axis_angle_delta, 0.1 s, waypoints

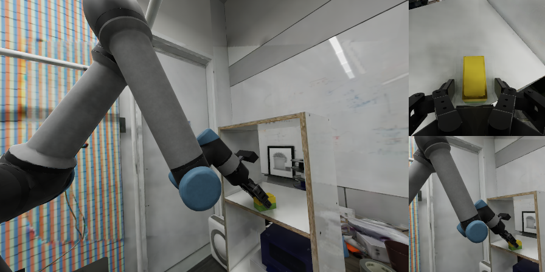R 624 -108 33, 59 -24 -77, -38 -92 0, 58. Camera 215 -374 244, 58 81 4, 81 -58 -6

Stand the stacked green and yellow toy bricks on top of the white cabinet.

position: 0.5 -0.2 -0.2; rotation: 0.25 -0.91 0.33 0.2; gripper: 5.8
